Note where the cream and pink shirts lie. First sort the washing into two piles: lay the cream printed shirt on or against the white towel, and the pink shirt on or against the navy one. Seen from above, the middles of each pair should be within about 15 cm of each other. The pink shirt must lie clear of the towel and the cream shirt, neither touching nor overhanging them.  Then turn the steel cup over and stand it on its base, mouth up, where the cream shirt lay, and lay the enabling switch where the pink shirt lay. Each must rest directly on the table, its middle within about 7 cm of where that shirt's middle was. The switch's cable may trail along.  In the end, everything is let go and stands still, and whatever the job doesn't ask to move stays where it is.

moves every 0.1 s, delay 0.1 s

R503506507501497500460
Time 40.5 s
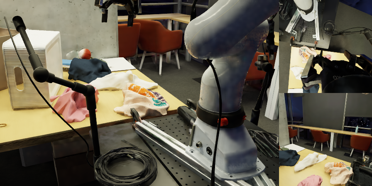C523 R482534469491596475419478445088e569455399

R505511515502494500460
R510523531504487500460
R515533545506482500462
R520544559507477500472
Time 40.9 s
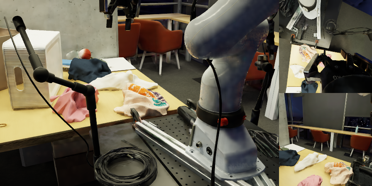C523 R483537473492597477423480439061e568454401

R523551567507474500481
R525554572508471500491
R526555574508470500500
R526555575508469500500
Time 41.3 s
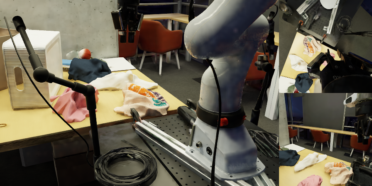C523 R490553494497599485445486418037e562450413

R526555575509469499500
R525558573509470499500
R524561570508471499500
R520561561507475499500
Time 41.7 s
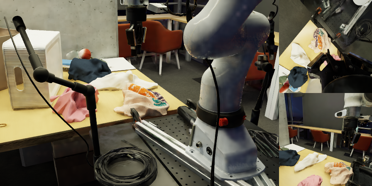C523 R497567512499600493468493406037e555449425

R517561553506479499500
R511554540504484499500
R507547530503488499500
R504534522502492499500
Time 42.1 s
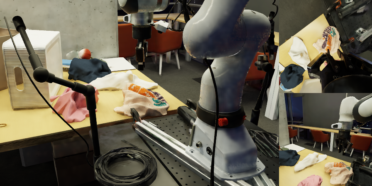C523 R502587525500600499488499401037e546451441

R503524517502495499500
R502513514501497499500
R502505512
R502500512
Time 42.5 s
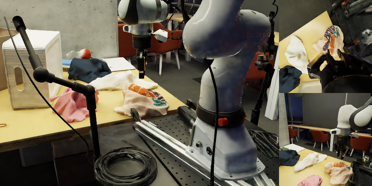C523 R502593526500600498490498400037e543452447

R503499511
R503499510
R503500508
R502500506
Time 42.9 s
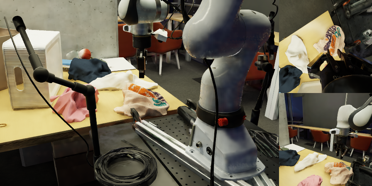C523 R502593528500600499491499400037e543453447

R501501503
hold
hold
hold
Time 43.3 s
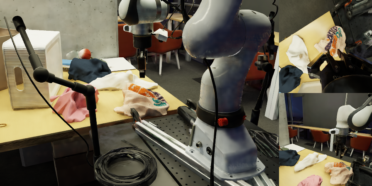C523 R503593529501600499492500400037e542453448

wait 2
R500511500
R500521501501499501500
R500522500
R501526499
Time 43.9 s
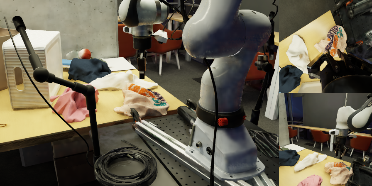C523 R502595530501600500493501400037e541454450

R501525498
R501523498
R500520497
R500516497499500501500
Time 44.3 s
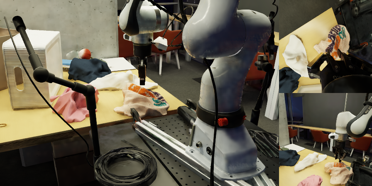C523 R503603530501600501493501400037e539456455

R499513498
R499511498
R498508499
R497508499
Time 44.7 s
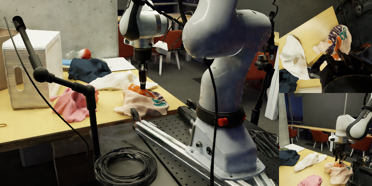C523 R503607530501600501494501400037e537457458

R497508499
R497507499
R497506499
R497506499
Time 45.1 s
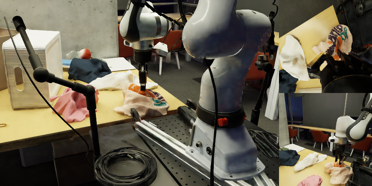C523 R503608530501600501495501400037e536458459

R497506499
R497506499
R497506499
R497506499
R497506498
R497505498
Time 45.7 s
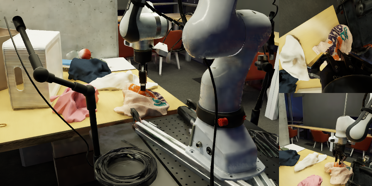C523 R503608530501600501495501400037e536458459

R497505498
R497505498499501501462
R497505498499501501462
R497506498499501501465
R498506498499501501475
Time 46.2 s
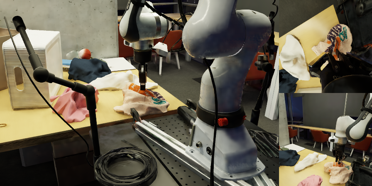C523 R503607531501600502495502400015e536458459

R499508494498501500484
R499510491498501500490
R499509491498501500490
R499509491498501500490
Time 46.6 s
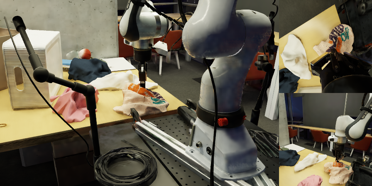C523 R503607532500600502495502400010e537458459

R499509491
R499509491
R499509491
R499509491
R499509491
R499509491
R499509491
R499509491
R499509491
R499509491
R499509491
R499509491
R499504491
R499500491
R499489491498503500490
R499479491498506500490
R499464492498512500490
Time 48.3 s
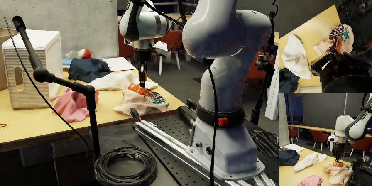C523 R503606532500600502494502400010e537457457

R498451492498518500490
R498437494498526500490
R498428494498532500490
R498425496499540500490
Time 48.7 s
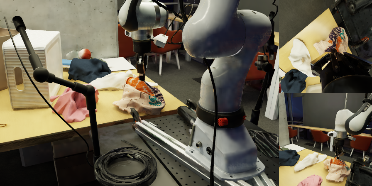C523 R502596533500600501477501403010e540455452

R498426498499545500490
R497433501499551500490
R496439504499554499490
R493448510498556499490
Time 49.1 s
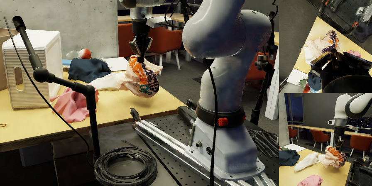C523 R500575535499600501432500427010e546451443

R491455515498557499490
R488465522498557498490
R486472527498557498490
R482481534497557498490
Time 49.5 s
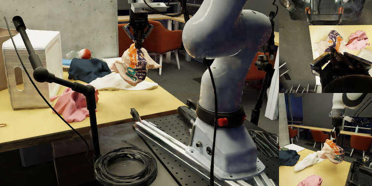C523 R498564541498600502405499468010e546451442

R479487540497558499490
R477493545497558499490
R475496547496558499490
R473498549496558499490
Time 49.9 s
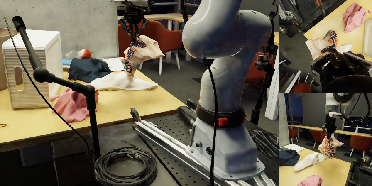C523 R492560555499600503405498531009e541454451

R472498550496558500490
R470497551496558500490
R469497550496558501490
R467498550496558501490
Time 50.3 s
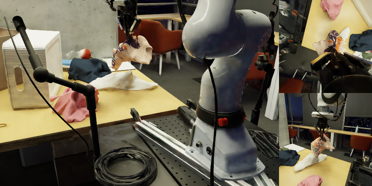C523 R486561568500600503432498573009e535460462

R466499549497558501490
R467504546497555500490
R468509543497552500490
R471515536497546500490
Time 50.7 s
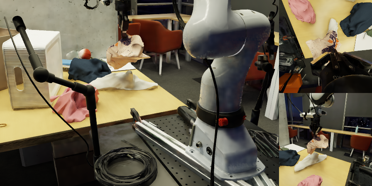C523 R479563585500600502488498599009e526472475

R473520532497542501490
R477526524498535501490
R480530519498530501490
R483530510498523500490
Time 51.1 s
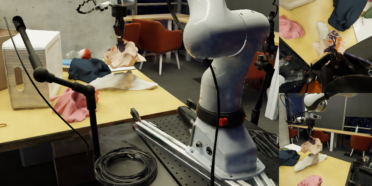C523 R475573594500600501525499597009e521484484

R485529506498517500490
R486523502499513501490
R487518501500510501490
R489511500500508502490
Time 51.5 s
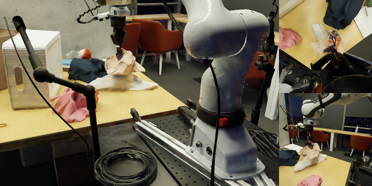C523 R474585596501600500537500593009e518491487

R490506499500506502490
R490500499500505502490
R490498498500504502490
R490497497499503502490
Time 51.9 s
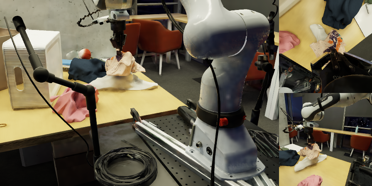C523 R474587596501600500540499592009e517493488

R490497497499503502490
R490497496499503501490
R490497496499503501490
R491497496
R493497497
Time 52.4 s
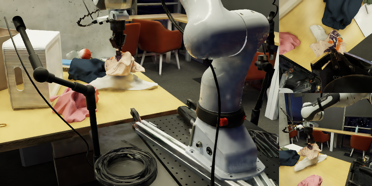C523 R472587596500600500541500591009e517493488

R497498497
R500498498
R502498499
R502499500
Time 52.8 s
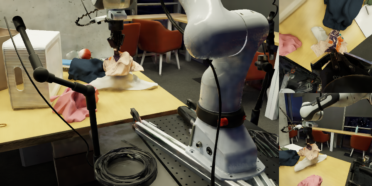C523 R471587596500600500542500591009e516493487

R502499500
hold
hold
hold
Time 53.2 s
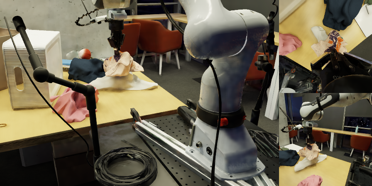C523 R471586596500600499542500591009e516493487

hold
R501500500500500500530
R501500500500500500530
R501500500500500500529
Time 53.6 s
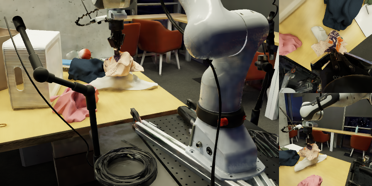C523 R471586596500600499542500591015e516493487

R501500500500500500520
R501500500500500500511
hold
hold
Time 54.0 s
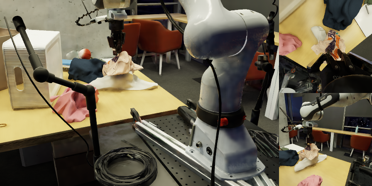C523 R471586596500600499542500591040e516493487

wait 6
R500493500
R500486500
R499471497500496500540
R499458495500493500540
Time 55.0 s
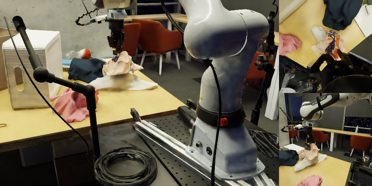C523 R471585596500600499542500591042e517492487

R496461482501474499540
R494469470502456498532
R492482457502442497523
R491491449502436496514
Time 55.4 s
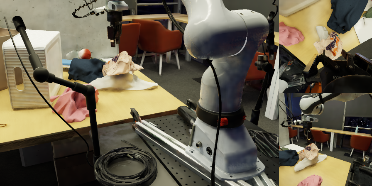C523 R468575592500600500510500599079e518487484

R491494446503432497505
R493495445503431497500
R495494445504431497500
R496494444504430497500
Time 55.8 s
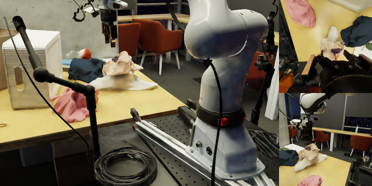C523 R463574579501600502446499584084e520477476

R495495442505430498500
R495496440506430498500
R494501435509431498500
R494504431511431499500
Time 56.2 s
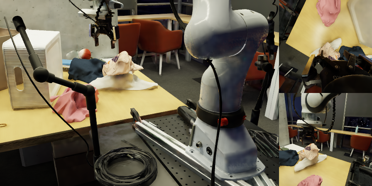C523 R458574567500600506408497538084e523469469

R492511422515433500500
R491517415518435502500
R491524409521443504500
R492529406523451507500
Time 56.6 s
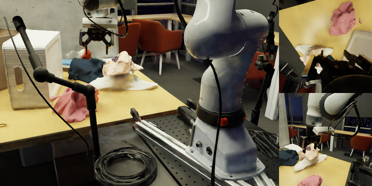C523 R450579545488598518406495467084e528461458

R494529412522461508500
R495528418520467509500
R497521433516475508500
R500511452509484506500
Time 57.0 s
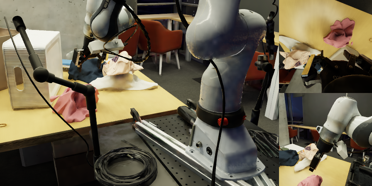C523 R446588525474592530422499438084e529457452

R498506463506488506500
R496502472505491505500
R495503474504492505500
R494507473503492504500
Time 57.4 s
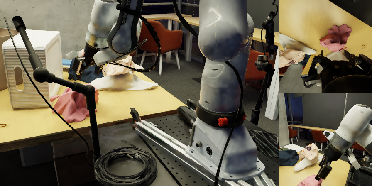C523 R445591516466588535430501429084e524458447

R496507478502493503500
R498505484501495503500
R500503489500497502500
R501501491499498502500
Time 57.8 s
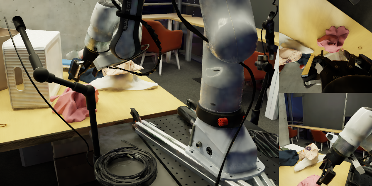C523 R444592513464586535433502426084e520458443

R501501491499498502500
R501500491499498502500
R501501491
R502501493
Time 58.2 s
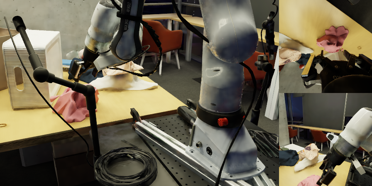C523 R444592512463586535433501425084e519459443

R501500495
R500500497
hold
hold
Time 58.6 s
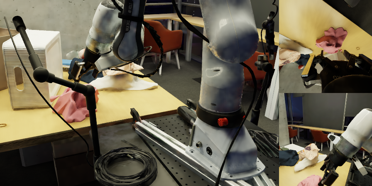C523 R444592511462586534434501425084e519459443

hold
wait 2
R495506505501500501500
R490512509
R484524514502500502500
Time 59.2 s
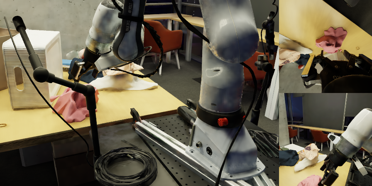C523 R444592511461586534434500424084e518459443

R480531518
R478535521
R481529518502502501500
R483526516
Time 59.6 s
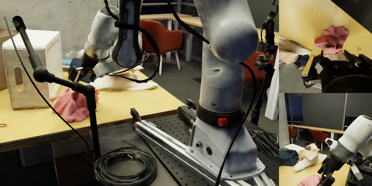C523 R440599514460585535435501424084e510464444

R486523513
R487521510
R488519510
R489518509
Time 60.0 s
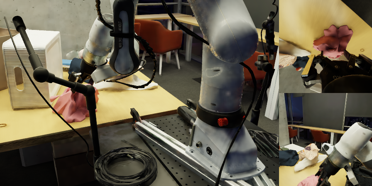C523 R438604515460585535435501424084e503469445

R490516509
R491513509
R491513508
R492512508
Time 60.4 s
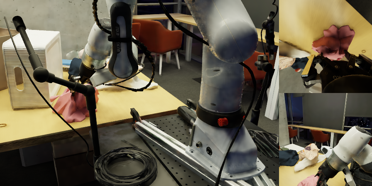C523 R438607516461585535435501424084e501472446

R492511508e494510512
R493510507e496509512
R494508507
R495506507
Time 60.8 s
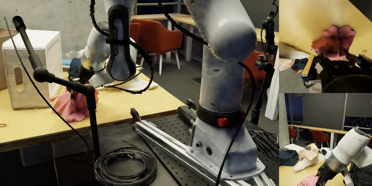C523 R437609516460585535434500425084e500473447

R496505507
R496504507
R496504506
R496504505
